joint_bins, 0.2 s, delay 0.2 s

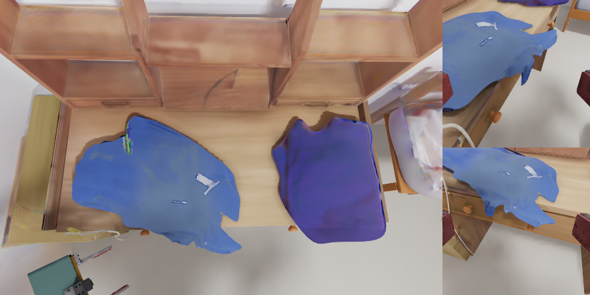R joints 133 -121 18 86 -55 -74 -132, 579 69 137, 85 28 -44, 32 -95 -1, 86. L joints -134 -28 114 -123 -89 36 39, 693 330 140, 42 -76 -50, -87 -48 0, 86. Base. Camera 819 104 788, 24 -3 -97, -1 -100 3

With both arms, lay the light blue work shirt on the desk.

128 128 128 128 128 128 128 255 128 128 128 128 128 128 128 255 136 127 129
